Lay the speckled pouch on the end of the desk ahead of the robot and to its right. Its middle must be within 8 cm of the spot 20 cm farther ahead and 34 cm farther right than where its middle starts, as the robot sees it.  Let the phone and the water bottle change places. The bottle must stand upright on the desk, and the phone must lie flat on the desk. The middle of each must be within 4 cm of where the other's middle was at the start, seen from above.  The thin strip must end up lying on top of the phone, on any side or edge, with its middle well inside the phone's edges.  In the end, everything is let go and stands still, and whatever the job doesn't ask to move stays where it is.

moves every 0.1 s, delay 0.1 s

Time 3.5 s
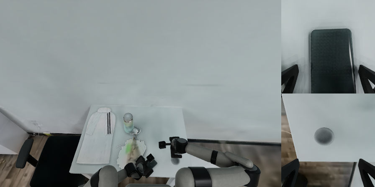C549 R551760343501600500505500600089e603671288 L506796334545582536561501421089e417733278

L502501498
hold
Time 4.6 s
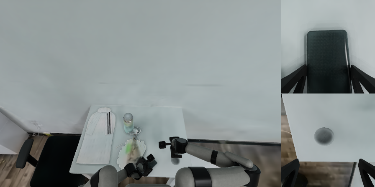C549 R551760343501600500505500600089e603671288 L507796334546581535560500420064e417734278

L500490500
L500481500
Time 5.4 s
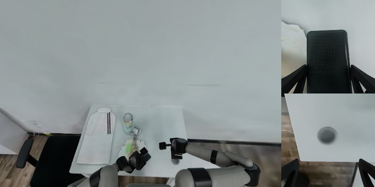C549 R551761342501600499505501600089e602669289 L493783342546581535561500420064e407723279

R462508498499496505500 L444488530500502500490e472436513
R448512496498495507500 L442490530e480437513
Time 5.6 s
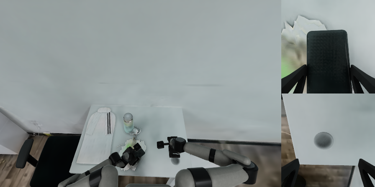C549 R546760344499600500503500600089e601671292 L482780349548580535559500420064e400712281

R435513497498493509500e480524536 L439490535500502502490
R434514497498492509500e475525536 L443488539
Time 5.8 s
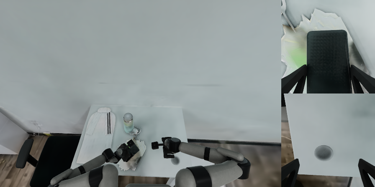C549 R535762344493600499499500600089e598677298 L471779355548581534558499419064e397701284

R434513497498492509500 L448490540
R433514495498492509500 L451490541500501500490
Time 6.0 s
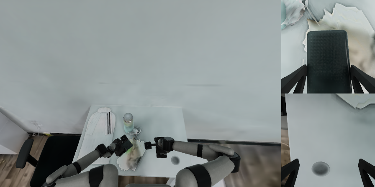C549 R522764344487599499493501600089e594682305 L459778363547582533558500418064e395695285

R434515496498493509500 L454490547e503500512
R433514496498493508500 L458489551501502500490
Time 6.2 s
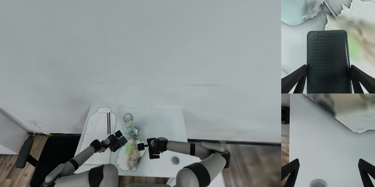C549 R508767344480598496488501599089e588690311 L449777371547582532557500418064e396694286

R433515496498492508500 L465488552
R433516496498491509500 L470488552502502498490
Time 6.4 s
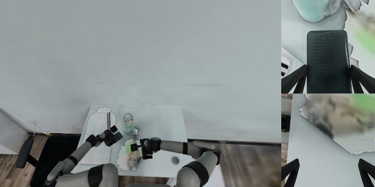C549 R496770344474596494484502599089e581697316 L439776381546583531557499418064e397696289

R434517496499494506500 L481491539502501498490
R434518495499496503500 L489492527
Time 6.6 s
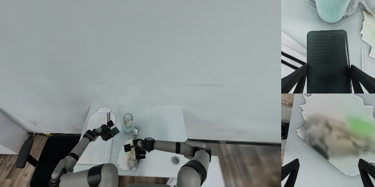C549 R483773345469595492480501598089e573703319 L433775390547583532556500417064e399700293

R435518493499496502500 L499494514
R439519494 L501494508
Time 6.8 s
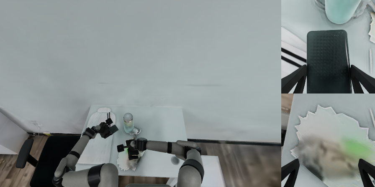C549 R470776346466594491478501598089e563708322 L431775394548582532556500417064e401702295

R456516494 L502495504
R470511492 L501495503
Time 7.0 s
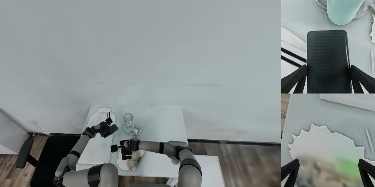C549 R459779346465593491478502598089e553712324 L431775395548582532556500417064e401702296

R487506495 L501495503
R498506497502499498500 L500495503
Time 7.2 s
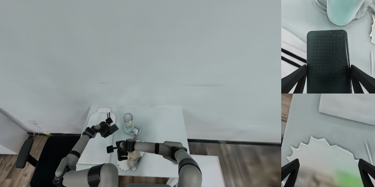C549 R453780345465593490477502597089e548714324 L431774395548582532556500417064e401702296

R502505497502499498500 L500497501
R503505497501499497500
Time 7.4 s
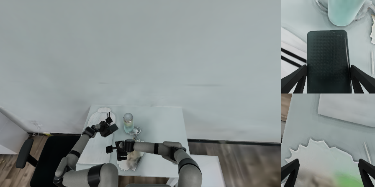C549 R453780346465593491478501597089e547714324 L431774395548582532556500417064e401702296

R503505497501498497500
R502504497
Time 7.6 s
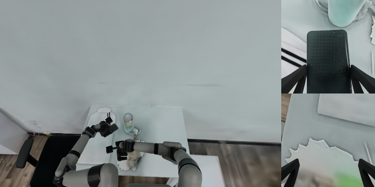C549 R453781345465593491478501597089e547714324 L431773396548582532556500417064e401702296

R502502499
R501501501
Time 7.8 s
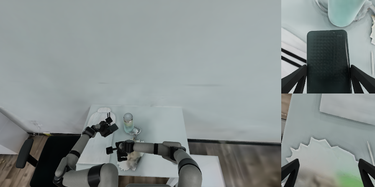C549 R453781345467594491477501597089e547713324 L431773396548581532556500417064e401702296

hold
hold
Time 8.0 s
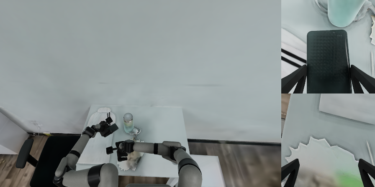C549 R454782345467594491477501597089e547713324 L431773396548581532556500417064e401702296

hold
hold
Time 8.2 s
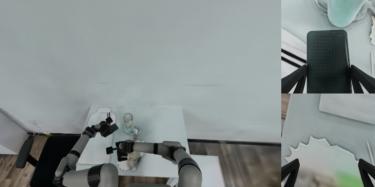C549 R454782345467594491477501597089e546713324 L431773395548581532556500417064e401702296

R501505499
R502509498
R503517496
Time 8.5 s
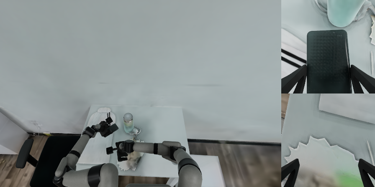C549 R454782345468594492477501597089e546713324 L431773395548581532556500417064e401702296

R504524494
R505528495
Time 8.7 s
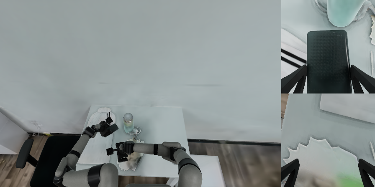C549 R454786344467594491476501597089e546715323 L431773395548581532556500417064e401702296

R504528496
R503522498
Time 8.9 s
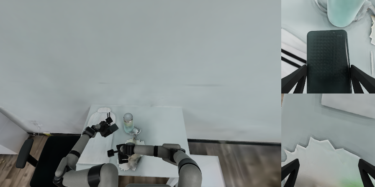C549 R455791343467594491476501597089e546717322 L431773395548581532556500417064e401702296

R501516498
R504507502500501501500
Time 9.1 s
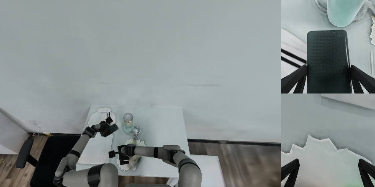C549 R456795343468594491477501597089e546718321 L431773395548581532556500417064e401702296

R510503505500502501500
R522503511499504500500
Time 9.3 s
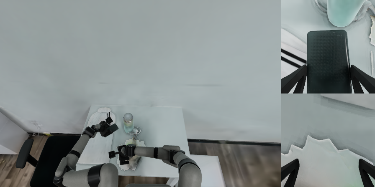C549 R456796343467594492476500597089e547719321 L431773395548581532556500417064e401702296

R531503518499506499500
R541503524500508499500
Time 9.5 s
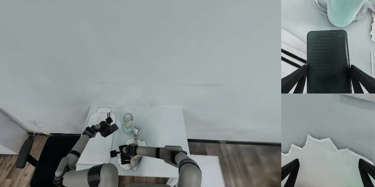C549 R459796345466594492478501598089e550719320 L431773395548581532556500417064e401702296

R547503527500508499500
R551504528500509499500
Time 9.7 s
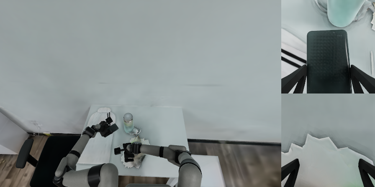C549 R466796349465594493483501599089e555718320 L431773395548581532556500417064e401702296

R552503528500509499500
R551503527500508499500
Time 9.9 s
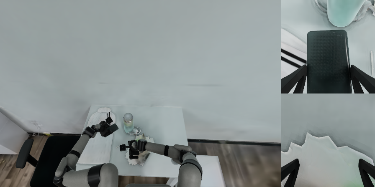C549 R475796355465594495489501599089e562716319 L431773395548581532556500417064e401702296

R551503528500508498500
R552503527499508498500
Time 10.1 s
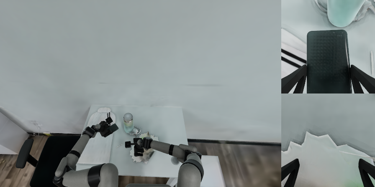C549 R484796360465594498494500600089e567714318 L431773395548581532556500417064e401702296

R551503526499508499500
R551503525498507499500
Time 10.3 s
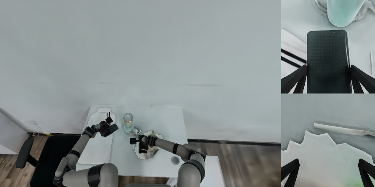C549 R494796366465594500500499600089e572712317 L431773395548581532556500417064e401702296

R551504525498507499500
R551503525499508499500
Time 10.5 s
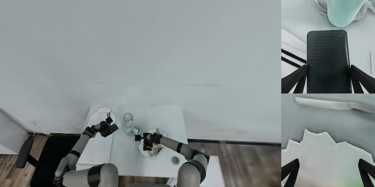C549 R503796371465594502504500600089e575711315 L431773395548581532556500417064e401702296

R552503524499508499500
R549503522498507499500
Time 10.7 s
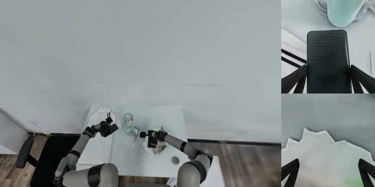C549 R512796376465594504510499600089e578709314 L431773395548581532556500417064e401702296

R548503521498506499500
R546503520498506499500
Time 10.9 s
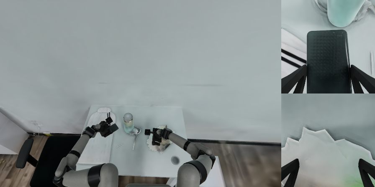C549 R521796381465594505514500599089e580708314 L431773395548581532556500417064e401702296

R546503521498506499500
R545503521498506499500
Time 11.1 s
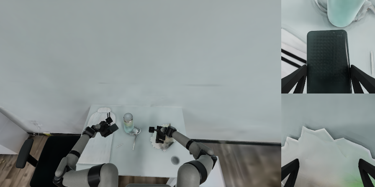C549 R529796386465594507518500598089e582707313 L431773395548581532556500417064e401702296

R545502520499506499500
R540502517499505499500
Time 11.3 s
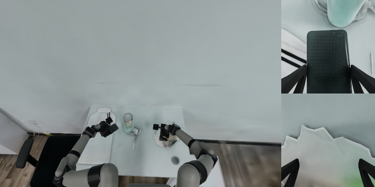C549 R537796391466594508522500597089e582706314 L431773395548581532556500417064e401702296

R536503515498504499500
R525503510498503499500
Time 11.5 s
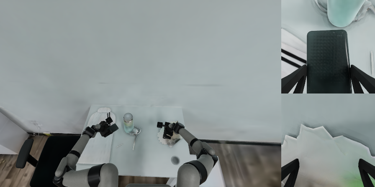C549 R545796395467594509526500597089e582706314 L431773395548581532556500417064e401702296

R516502506
R505501501
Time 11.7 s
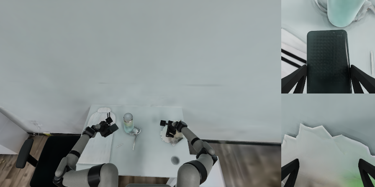C549 R551796397468594510529500596089e581706315 L431773395548581532556500417064e401702296

R502502498
R502502497
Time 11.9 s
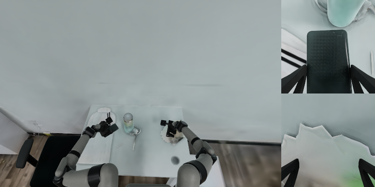C549 R551796398468594510528500596089e581706315 L431773395548581532556500417064e401702296

R501502498
R501502497
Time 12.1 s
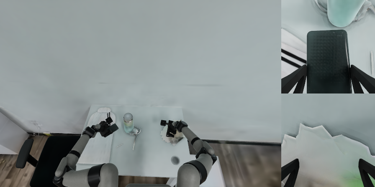C549 R551796398468594509528500596089e581706315 L431773395548581532556500417064e401702296

R501502498
R501502498
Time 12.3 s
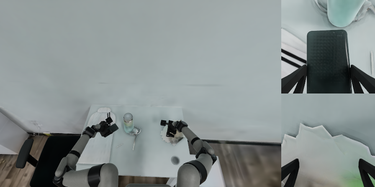C549 R551796398468594509528500596089e581706315 L431773395548581532556500417064e401702296

R501502498
R501502498
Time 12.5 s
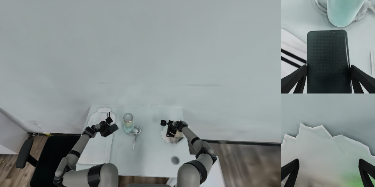C549 R551796397468594509528501596089e581706315 L431773395548581532556500417064e401702296

R501502498
hold
R499491499
R499481499
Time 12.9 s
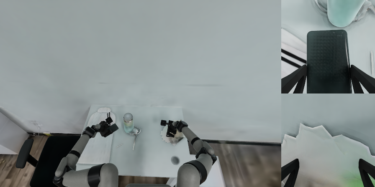C549 R551796397467594509528501596089e581706315 L431773395548581532556500417064e401702296

R492468499503502505500
R485457501506503510500
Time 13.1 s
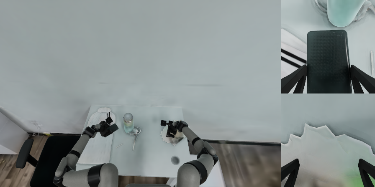C549 R550793395465594508528503596089e583704314 L431773395548581532556500417064e401702296

R475452497511506517500
R468451493513509523500
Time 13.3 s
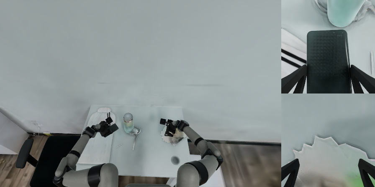C549 R544784395456589513530501595089e588702310 L431773395548581532556500417064e401702296

R458461485513509525500
R451472481513508525500
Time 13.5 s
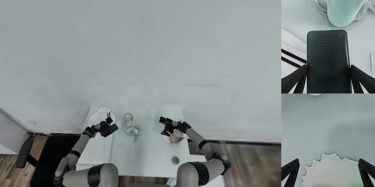C549 R536775393443579524536498593089e593701305 L431773395548581532556500417064e401702296

R443483479512508524500
R439489478511508524500
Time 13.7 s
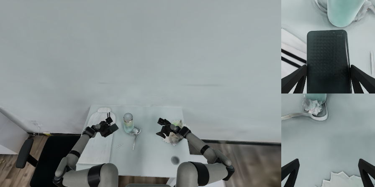C549 R526770390432565534542496591089e596704300 L431773395548581532556500417064e401702296

R436492485512508525500
R431492491512508527500
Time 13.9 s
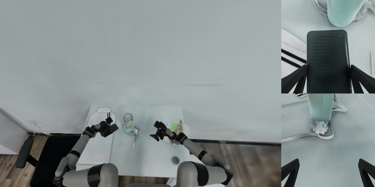C549 R514768386425550544548495588089e595712296 L431773395548581532556500417064e401702296

R432493504512507528500
R438495517511508527500
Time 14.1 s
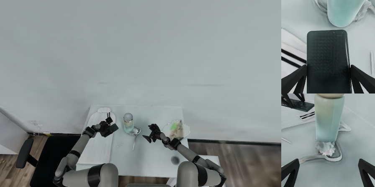C549 R499767385419530551552497585089e588722295 L431773395548581532556500417064e401702296

R457495521508507519500
R471490519506505513500
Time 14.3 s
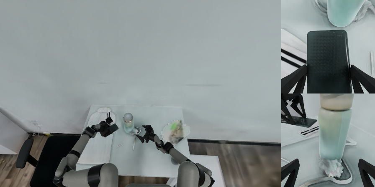C549 R488768388418514556556500583089e578733295 L431773395548581532556500417064e401702296

R489489514504503506500
R497493508502501502500
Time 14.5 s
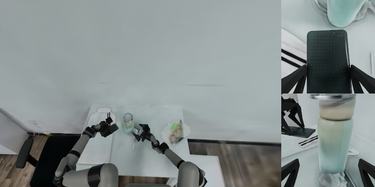C549 R484767392419506558559501581089e572737296 L431773395548581532556500417064e401702296

R500496502
R500495502
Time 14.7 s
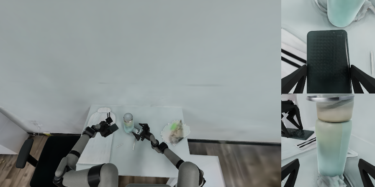C549 R483766392419505559559501581089e571737296 L431773395548581532556500417064e401702296

R501495503
R501495503
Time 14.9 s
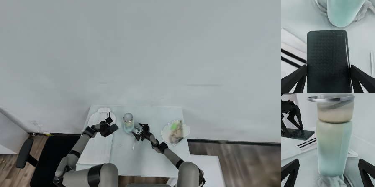C549 R483766392419505559559501581089e571737296 L431773395548581532556500417064e401702296

R501496502
R500497502
R500498502
R500498501
R500498501
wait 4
R493499508
R487499517
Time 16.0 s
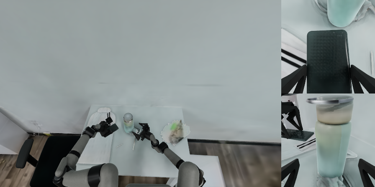C549 R483766393419505559559501581089e570737297 L431773395548581532556500417064e401702296

R477498522
R470498522
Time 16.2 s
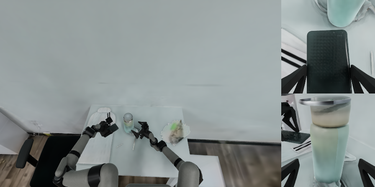C549 R481765397420504559560500580089e566738299 L431773395548581532556500417064e401702296

R472498516
R479498511
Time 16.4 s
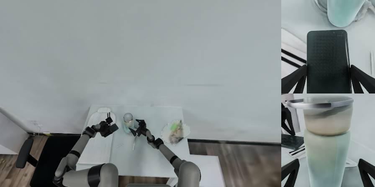C549 R475765402420504559559500580089e561738303 L431773395548581532556500417064e401702296

R486499508
R489502506
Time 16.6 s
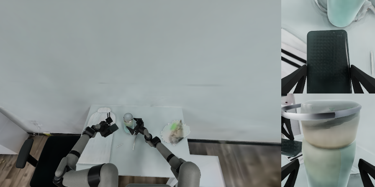C549 R472765404420503559559500581089e557737305 L431773395548581532556500417064e401702296

R489502505
R488500506
